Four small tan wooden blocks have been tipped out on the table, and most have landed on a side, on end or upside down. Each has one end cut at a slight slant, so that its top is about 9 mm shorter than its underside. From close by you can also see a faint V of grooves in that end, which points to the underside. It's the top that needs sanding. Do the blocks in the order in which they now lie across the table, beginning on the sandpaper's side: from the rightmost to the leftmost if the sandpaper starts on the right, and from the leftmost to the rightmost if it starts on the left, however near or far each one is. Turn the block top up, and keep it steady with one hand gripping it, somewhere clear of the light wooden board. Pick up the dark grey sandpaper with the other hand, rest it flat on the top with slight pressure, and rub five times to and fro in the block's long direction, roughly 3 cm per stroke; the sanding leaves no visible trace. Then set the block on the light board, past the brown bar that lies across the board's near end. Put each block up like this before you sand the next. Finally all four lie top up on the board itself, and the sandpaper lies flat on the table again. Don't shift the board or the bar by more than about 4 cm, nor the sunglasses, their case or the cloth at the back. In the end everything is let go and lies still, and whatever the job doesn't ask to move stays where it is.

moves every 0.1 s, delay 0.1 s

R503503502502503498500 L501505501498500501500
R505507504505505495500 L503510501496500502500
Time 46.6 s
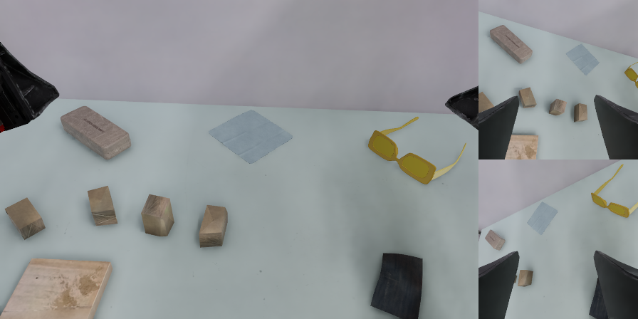C541 R572569352494523597585552493087 L439561350512519597593462496087

R506521504505507492500 L508517503492502503500
R504528504506508489500 L513523505490503505500
R503524504506508489500 L515523505489504505500
R503522505507509487500 L519523506488505506500
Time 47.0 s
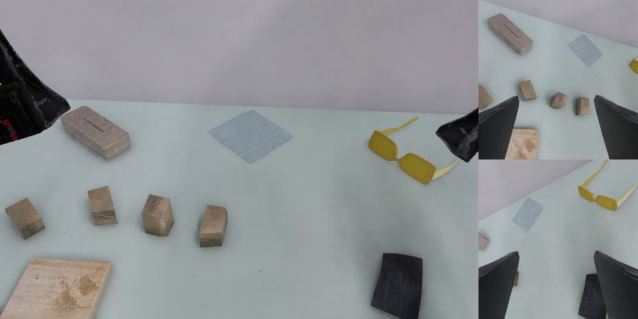C541 R572582351501526596588545487087 L442568351514529595593464497087

R503521506508510486500 L522522507488506507500
R503521506507510486500 L522518508489506507500
R502526506505511485500 L524517510488506507500
R503524506506512485500 L524518510487506508500
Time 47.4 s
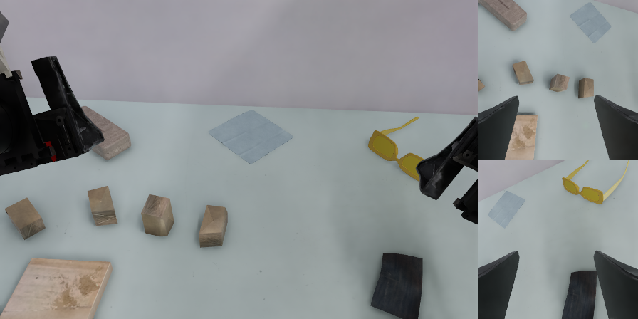C541 R571593351509526596592534482087 L448578352518543589595469496087

R503521506506512486500 L523515510488506507500
R502524505505511487500 L524519509487506508476
R502522506506511487500 L524520509487506508476
R500521506506510489500 L524518509487506508483
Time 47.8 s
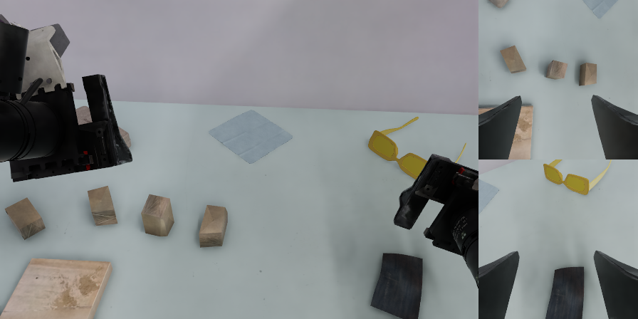C541 R570606351519527594595520475087 L456587354520558579597474495073

R499524504504508490500 L523518508487506508500
R500524503503507491500 L521518507487505508500
R500525502502506492500 L520518507488505507500
R500519501502505494500 L516512505490504506500
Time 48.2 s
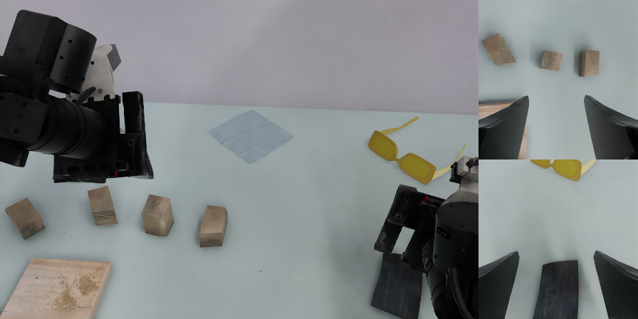C541 R569619351527528592595507470087 L464595357519571568598481492064

R499516501502504495500 L519517505488504507500
R499512502503504497500 L523520506485504508500
R499510503504503497500 L523518507487504508500
R500505502503502498500 L524524505484504509500
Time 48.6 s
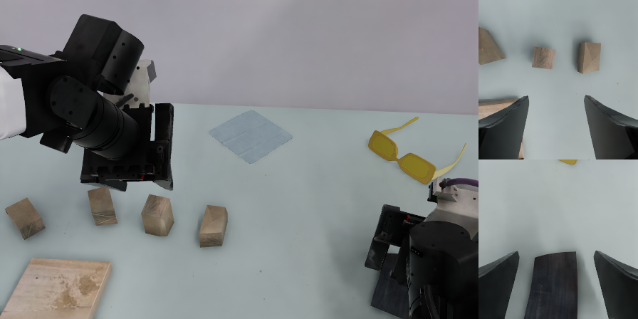C541 R569628350531530590595499468087 L472604360517581556599487489064

R500496502504502499500 L522526502482503509500
R499490503505502501500 L520518504485502508500
R499491503504502501500 L523522505484502508500
R499492503504501501500 L521522502484502508500
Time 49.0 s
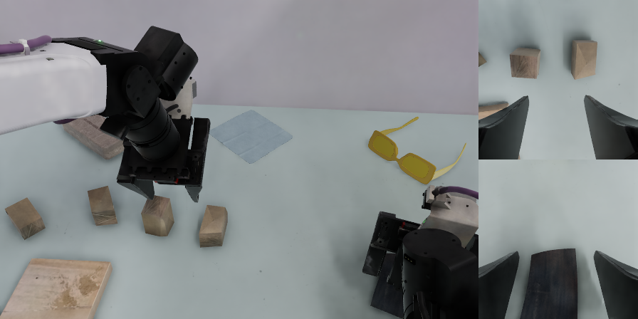C541 R569629350532529590594499467087 L478612362512589543599493487064

R499492503504501501500 L522519505486502507500
R499493503503501501500 L514513500489501506500
R499495501 L511509498492500505500
R499497501 L510503500494500503500
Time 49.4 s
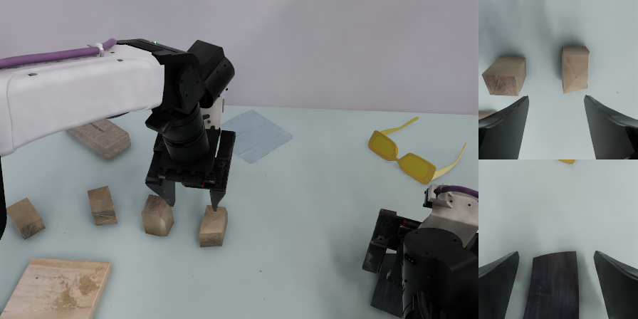C541 R569628350533527591594500466087 L485619365507594532599498485064

R499498501 L513501504496500502500
R499498501 L512504504497500502500
R500498501 L510505501496500502500
R499498501 L509504500497500502500
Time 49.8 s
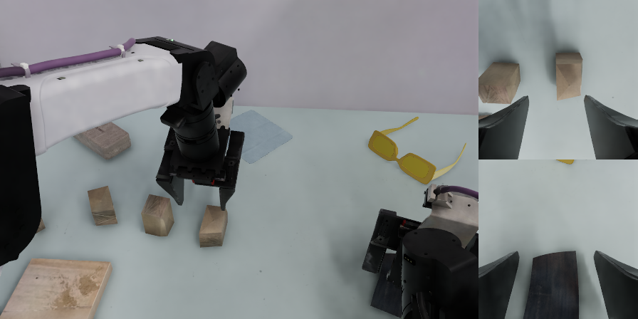C541 R569628350533527590594500466087 L488621367506596529599499485064

R499498501 L507500500
R499498501 L507500499498500501500
L507501499497500502500
L509502501497500502500
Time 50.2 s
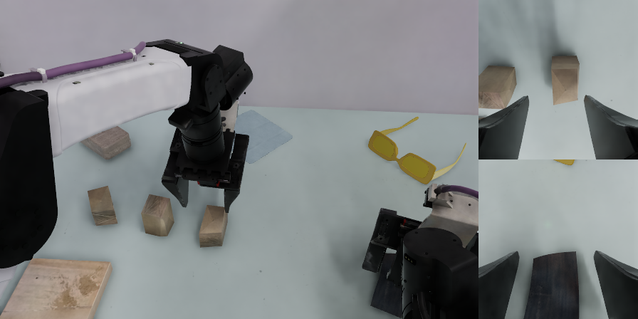C541 R569628350533526591594500466087 L489622368505596528599499485064

L507502499497500502500
L504501496497500502500
L502498495
L502496497
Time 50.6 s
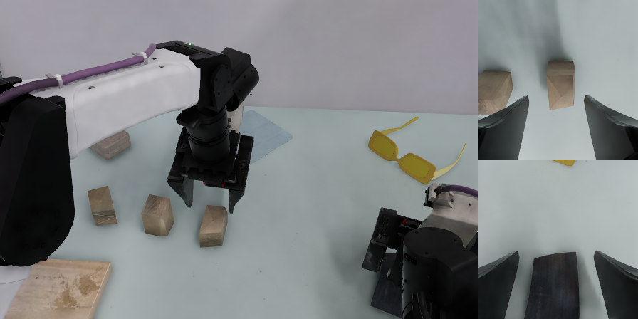C541 R569627350533526591594500466087 L491624368504596526599500484064

L503497497
L502498497
L502499497
L501499498
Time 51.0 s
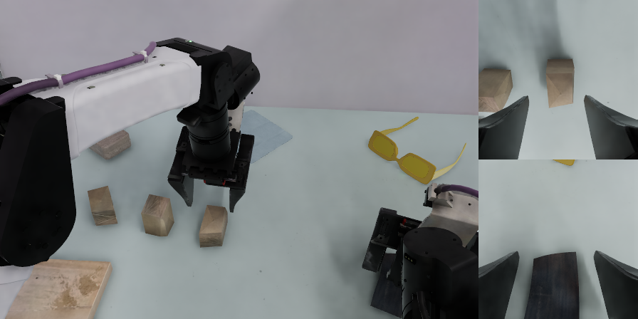C541 R569627350533527591594500466087 L491623368504596526599500484064

hold
hold
hold
hold
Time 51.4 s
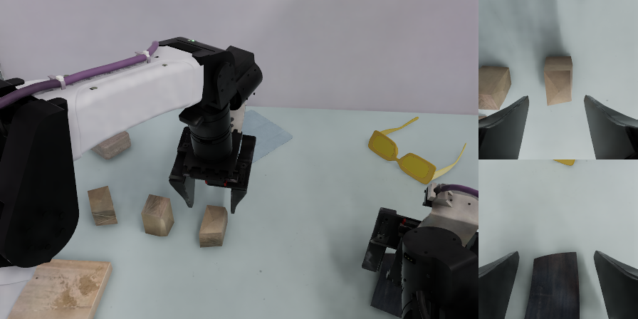C541 R569627350533527591594500466087 L491623367504597525599500484064

hold
L500506501
L500512501
L500520501
L500528501
L501530501
L502528503
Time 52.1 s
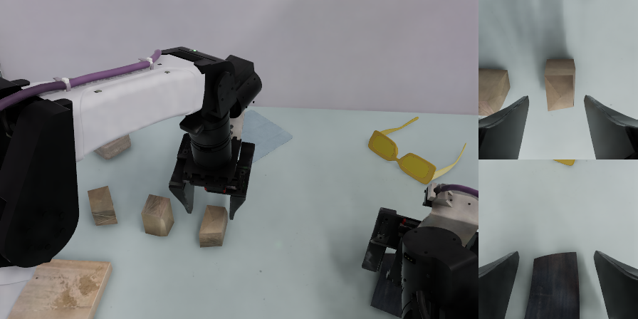C541 R569627350533527591594500466087 L491627367503597524599501484064

L502524504
L502520503
L501515502
L501510502
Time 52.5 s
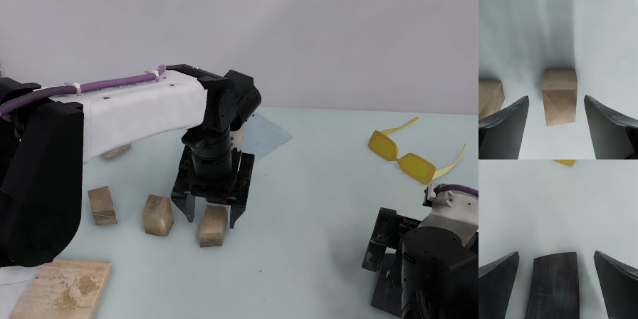C541 R569627350533527591594500466087 L491632367503597525599501484064

L500508501
L500508500
L500508500
L500508499
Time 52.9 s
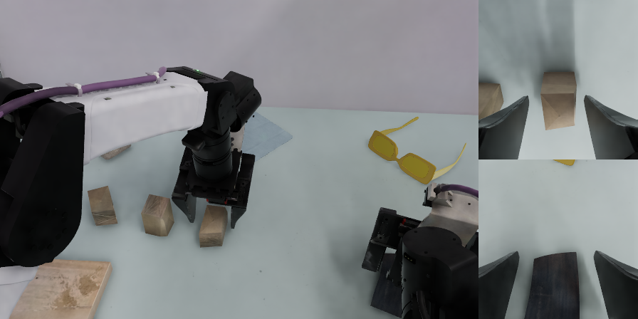C541 R569627350533527591594500466087 L491633368504597526599501484064

L499506499500499500460
L500504500500499500460
L500501501500499499460
L501500501500499499466
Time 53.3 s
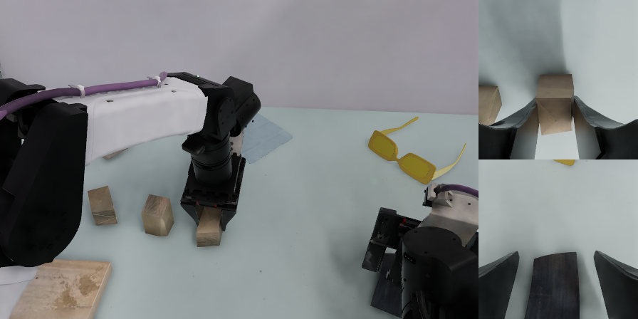C541 R569627350533527591594500466087 L491635367503597525599501485035

L501500501500500499466
L501500501500500499466
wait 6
L500493501
L500486501
R500509500 L500478495502497499490
R499517500500499500500 L501471490504495498490
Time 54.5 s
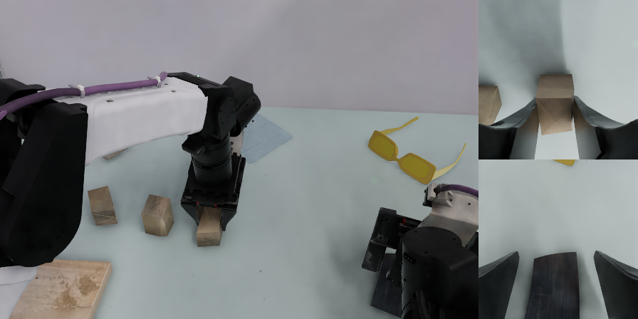C541 R569627350533527591594500466087 L491634368503597525599501485035

R499521500 L497474475504493498490
R499523499 L495475462504493498490
R500515499 L496476462504494498490
R500509499 L497480466505495498490
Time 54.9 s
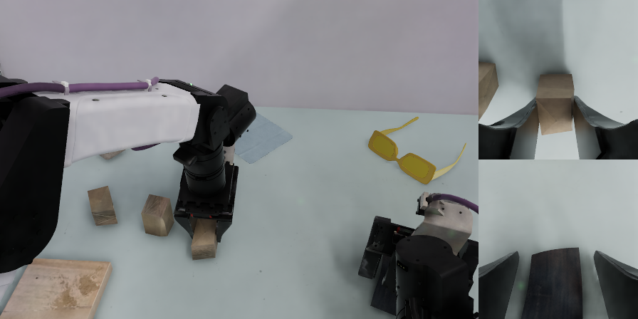C541 R568633351533527590594499466087 L488634357502597523600500492035

R500508498 L496486472504496499490
R501508497 L493491472503497501490
R502509496 L494491476503498501490
R502509496 L496488482504499501490
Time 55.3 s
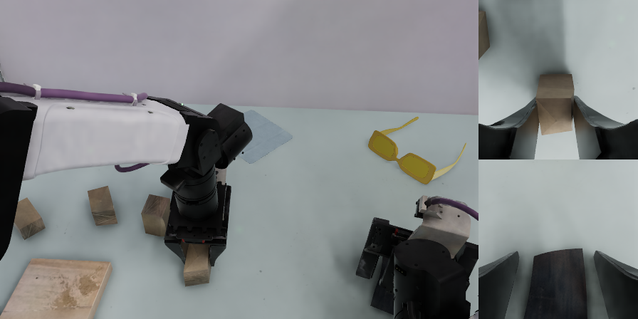C541 R568634352532526591594501466087 L487635349501597523600500495035

R502509496 L496489483503499501490
R502510495 L496490486
R503510495 L495491487
R503510495 L495492486
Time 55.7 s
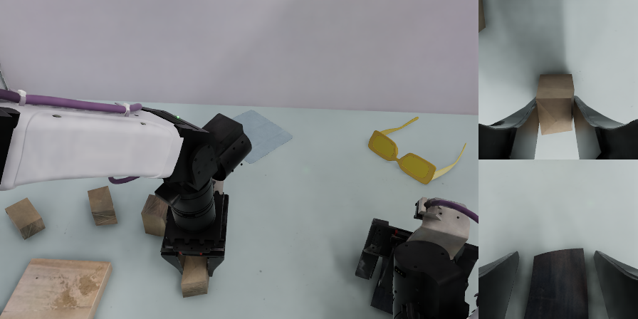C541 R568634352532525591594501466087 L486635345501597525600500496035

R503509495 L494493486501499501490
R503510495 L494495485
R503509495 L495497487
R503509495 L495499489
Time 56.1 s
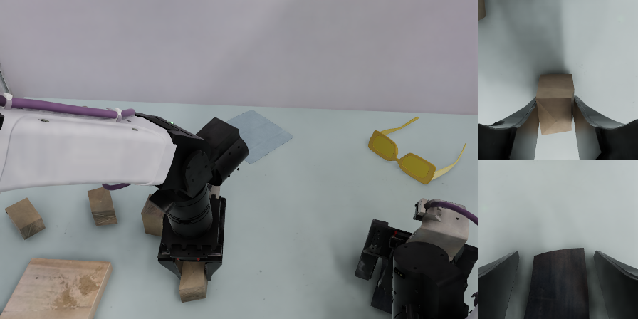C541 R568635352532525591594501466087 L486634343503596527600498497035

R503508495 L496499490499501503490
R503508495 L496499490499501503490
R503508495 L496499490499501503490
R503506495 L496499490499501503490
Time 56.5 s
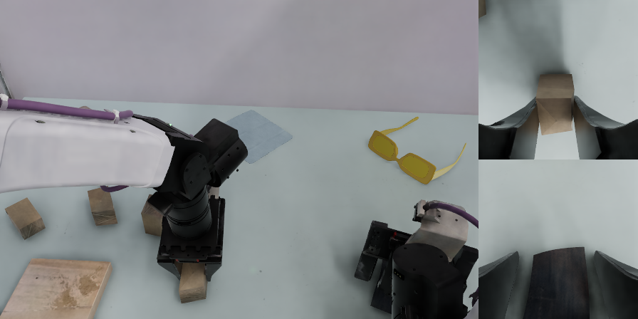C541 R568636352532526591594501467087 L486634343503596527600498497035

R502504496 L496499490499500503490
R502504496 L496499490498500503490
R502504497 L495499490498501503490
R502504497 L495499490498501503490
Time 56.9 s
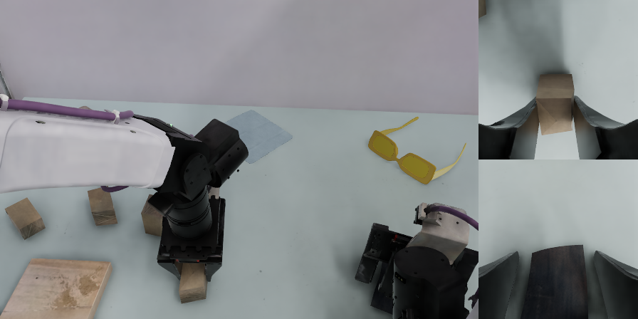C541 R568636351532525591594502467087 L486634343502596527600498497035

R502504498 L496499490498501503490
R501503498 L496499491498501503490
R501503498 L495499491498500502490
R501503498 L495499492
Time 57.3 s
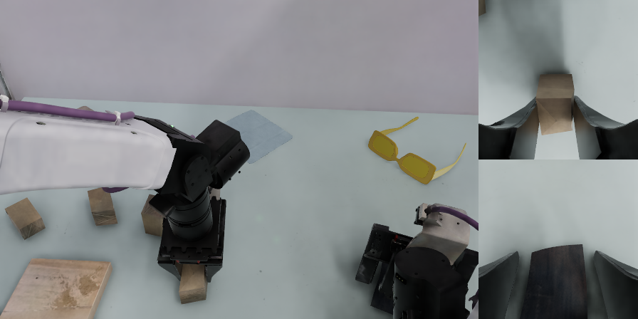C541 R568636351532525591594502467087 L486634342502596528600499497035

R501503498 L495499492
R501503498 L496499494
R501503498 L497499494
R501503498 L497499495
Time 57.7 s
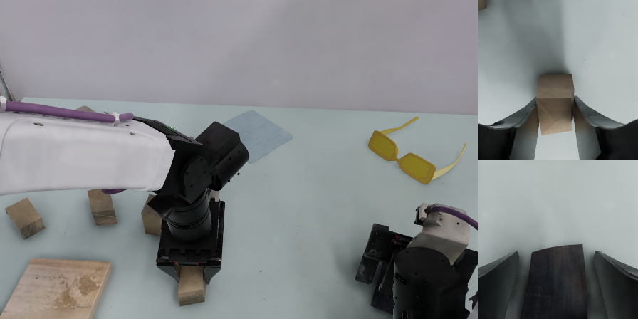C541 R568636351532525591594502467087 L485634341501596527600500497035

R501503498 L498498497
R501503498 L498498498
R501503498 L499498499
R501503498 L500498501
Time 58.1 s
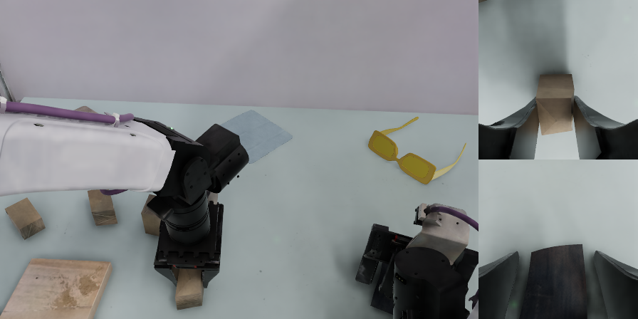C541 R568636351532525591594501467087 L484635340500597525600501497035

R501503499 L500498501
R501503499 L500498501
R501503499 L501498501
R501503499 L501498502
R501503499 L501498502
R501503499499500499460 L501497502501501500540
R501503499499500499460 L501496502501501500540
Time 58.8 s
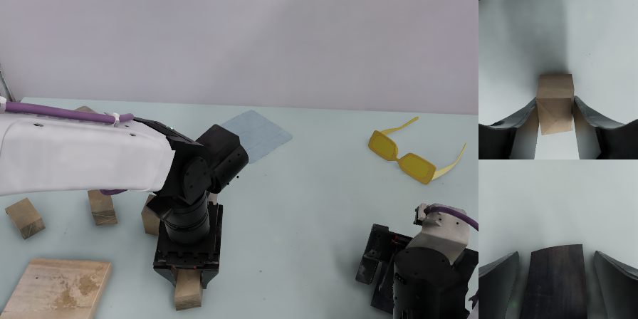C541 R569636351533525591594500466082 L484635340500597525600501497035

R499502500500499500467 L501496502501500500540
R498501500500498501482 L502496504502500499515
R498501500500498501482 L503496505502500499510
R498501500500498501482 L504496505502500499506
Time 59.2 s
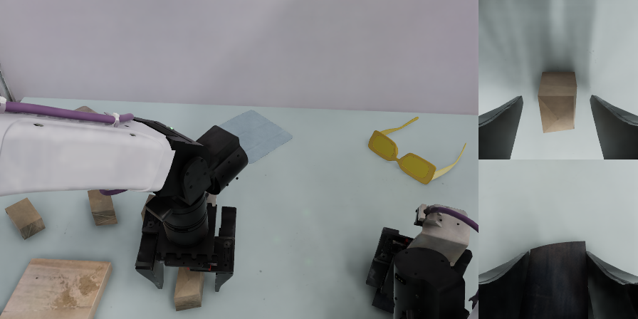C541 R569636350534525591594499465062 L483635339499597524600502497083

R498501500 L502489498499508499500
R498501500 L500483491496516500500
R494488507506499504490 L500477490495522500500
R491474514512499507490 L502474493495525499500
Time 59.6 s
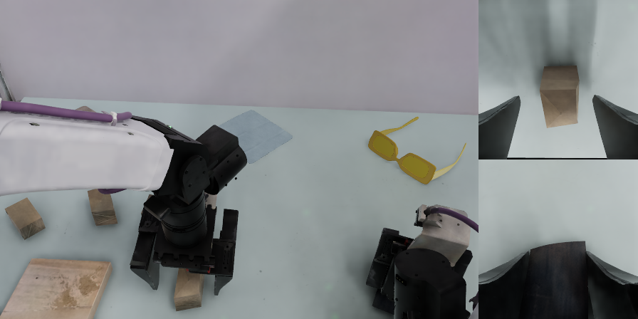C541 R569636350533525591594499466062 L482633337499598521600503491084

R490471515514499508490 L504478498497521498500
R491471515514500508490 L502485498496523499500
R493472514513500507490 L500491497494525501500
R495473514513502507490 L499493498493528502500
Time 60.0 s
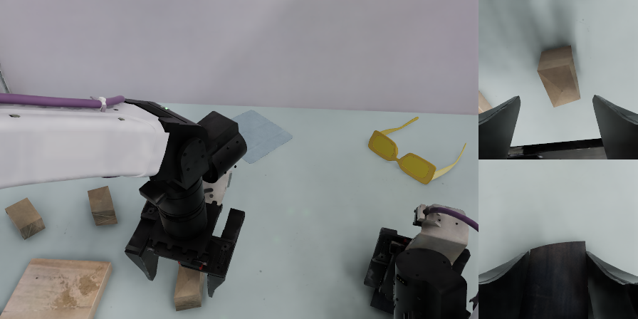C541 R568636351531525592595500468062 L482628335503599516595503469084

R496473514513502507490 L499496499493529502500
R496472513513502507490 L498502499492530503500
R496473513513502507490 L496508497490530505500
R499488506506502503490 L497510498490530506500
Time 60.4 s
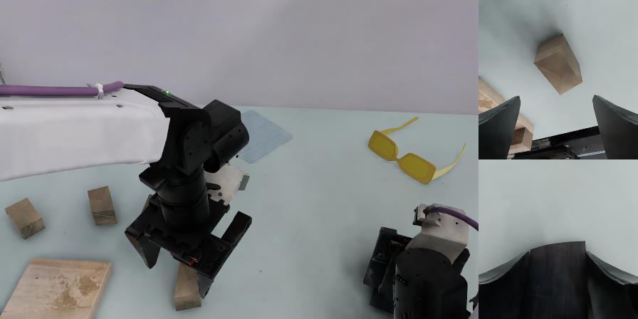C541 R567636351530525592595502469062 L482624335504599511585502448084

R502504499498502499490 L498509499490530506500
R503507497496502498490 L500507499492523505500
R499502498495498497490 L501507500493524505500
R493493499495494497490 L500508500493525505500
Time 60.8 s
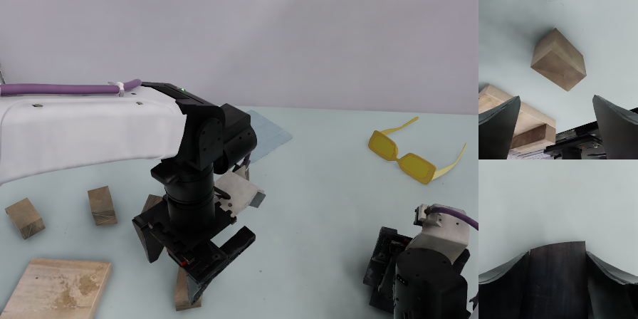C541 R568636351530525592595502468062 L481625334501600504569502427084

R489482500497487497490 L501508501493527507500
R486472502500480499490 L501509503493529508500
R487474500501474499490 L501509504493529509500
R492484496499472497490 L501509505494530509500
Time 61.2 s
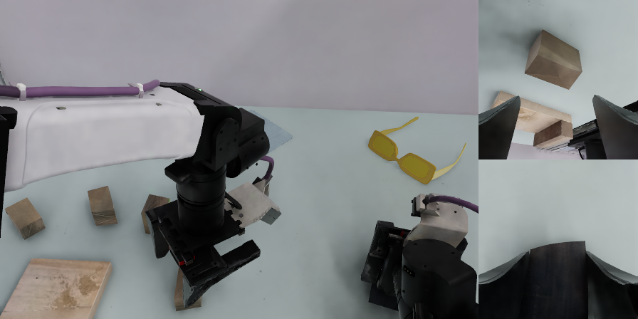C541 R564631351519527594598503480062 L483625334498600500551501414084

R492493492497470496490 L501511507495530510500
R487495491497467496490 L502513508496530510500
R483492490498466497490 L504518507496529511500
R481489489499466497490 L505522505496528511500
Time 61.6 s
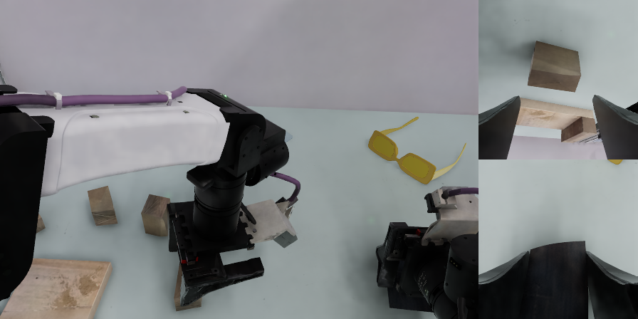C541 R564628350497530595600502503062 L485627335491600499526502403084

R479486487500466498490 L507523504497525510500
R479484486500466498490 L509522503497522509500
R479480487502466499490 L507519504498515506500
R478475489503465499490 L505516505499509504500
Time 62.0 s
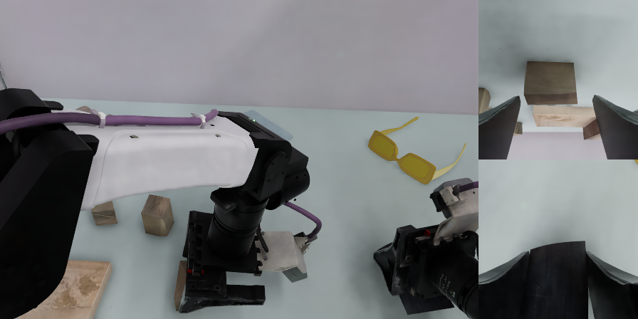C541 R560626346471532590595504530062 L487631334483598500503500400084

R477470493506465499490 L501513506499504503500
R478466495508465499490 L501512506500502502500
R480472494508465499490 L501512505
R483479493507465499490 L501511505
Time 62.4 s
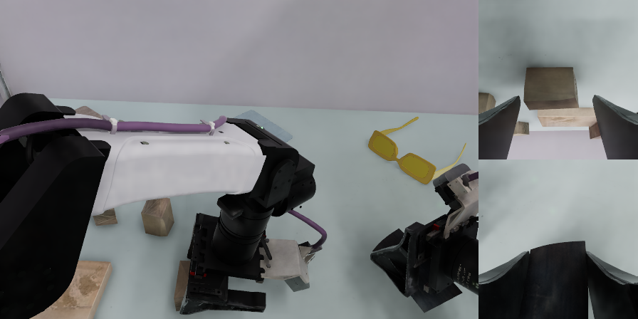C541 R555619345446530579583504555062 L487632334481598500499500400084

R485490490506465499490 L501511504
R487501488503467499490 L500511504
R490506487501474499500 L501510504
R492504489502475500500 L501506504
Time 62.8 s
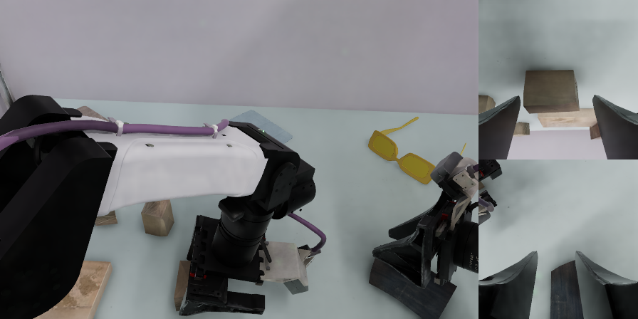C541 R552618343426529561564503576044 L487634334479598500498499400084

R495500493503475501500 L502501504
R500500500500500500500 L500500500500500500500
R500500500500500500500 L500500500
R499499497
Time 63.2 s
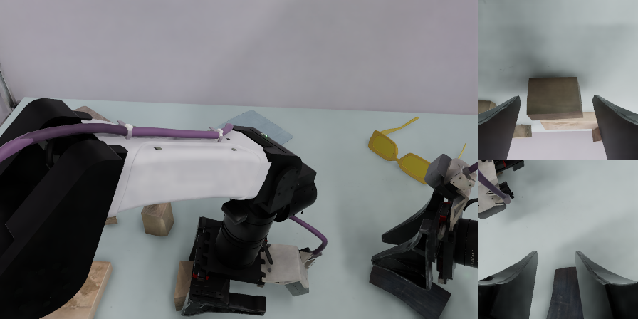C541 R551620342419531550554505584044 L488635335479598500497500400084

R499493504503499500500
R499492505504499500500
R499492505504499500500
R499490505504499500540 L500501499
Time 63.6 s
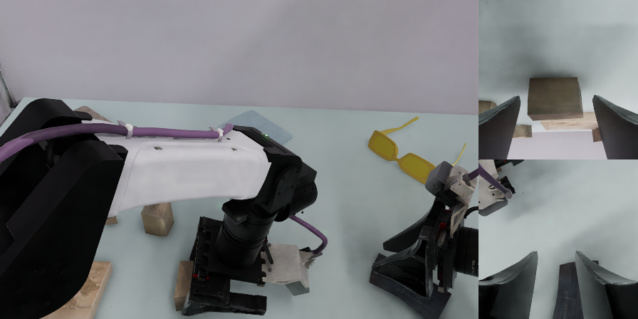C541 R551621341420531551555506583044 L488635336479598500497500400084

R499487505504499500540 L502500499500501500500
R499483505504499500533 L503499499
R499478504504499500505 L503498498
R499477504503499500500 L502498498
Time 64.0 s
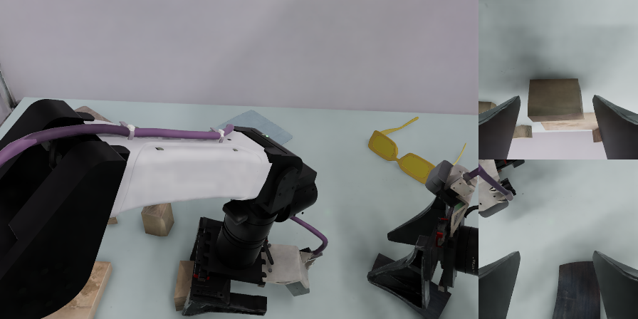C541 R551620341420531551555506583085 L488636336479598500497500400084

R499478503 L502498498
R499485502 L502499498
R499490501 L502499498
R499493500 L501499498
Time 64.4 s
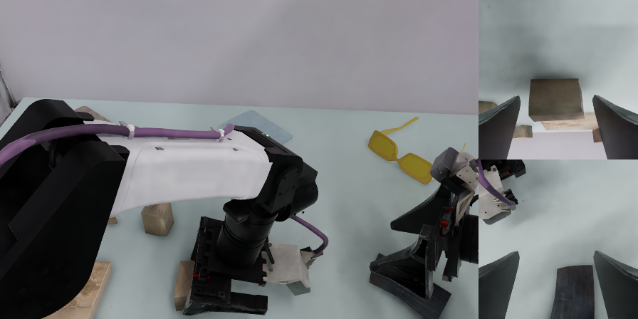C541 R551616342420531551555505583086 L488636336480598500497500400084

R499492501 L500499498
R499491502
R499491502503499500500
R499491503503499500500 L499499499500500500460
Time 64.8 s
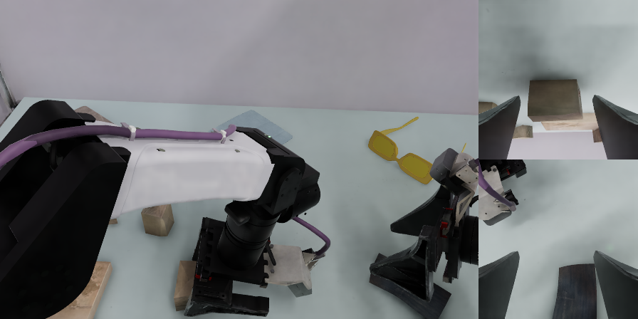C541 R551616341420531551555506583086 L489636335480598501496500400084

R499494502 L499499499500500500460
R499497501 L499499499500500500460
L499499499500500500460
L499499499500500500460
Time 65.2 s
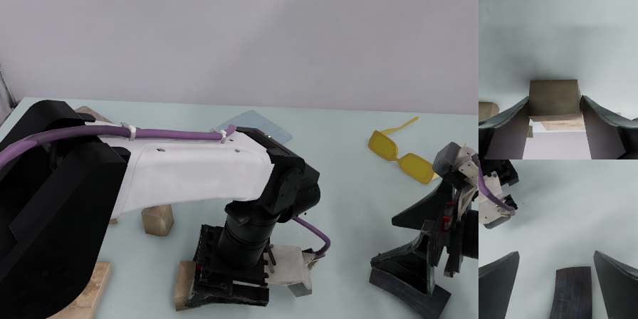C541 R551614342420530552555504583086 L489636335480598501496500400056

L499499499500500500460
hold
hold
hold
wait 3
